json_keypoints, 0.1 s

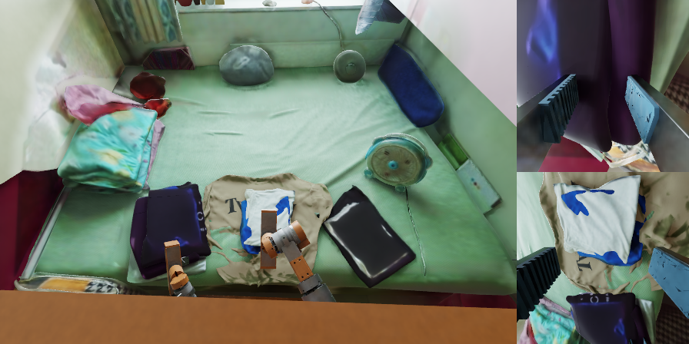R 406 -16 221, 51 0 -86, -86 -1 -51, 76. L 351 345 71, 45 42 -79, -82 -15 -55, 41. Base. Camera 61 0 1009, 61 2 -79, 3 -100 -1
{"right": {"points": [345.5, -15.8, 324.3, 447.5, -15.2, 244.9, 364.7, -15.9, 196.4]}, "left": {"points": [297.5, 294.3, 165.3, 325.9, 340.4, 54.0, 376.1, 349.6, 87.3]}, "base": [0.0, 0.0, 0.000]}

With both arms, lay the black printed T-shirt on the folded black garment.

{"left": {"points": [298.0, 295.4, 164.0, 326.3, 341.4, 52.5, 376.6, 350.8, 86.0]}}
